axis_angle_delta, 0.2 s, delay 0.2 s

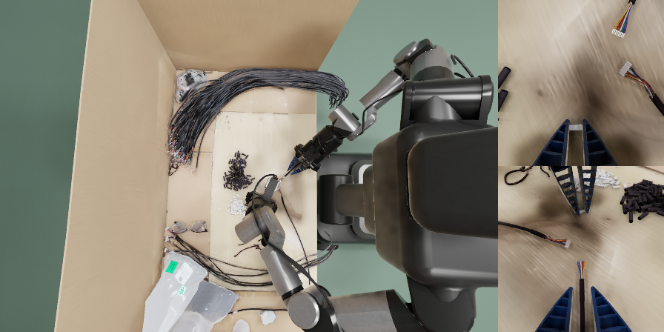R 222 -103 31, 59 57 -58, 70 -72 0, 17. L 335 5 13, -12 -32 -94, -92 39 -1, 12. Camera 405 -11 1096, -1 -10 -100, -100 -2 1

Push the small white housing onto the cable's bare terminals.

right position: 0.0 0.0 0.0; rotation: -0.10 0.49 0.87 0.1; gripper: 1.7
left position: -0.1 -0.2 0.0; rotation: -0.28 0.95 -0.14 0.2; gripper: 2.4
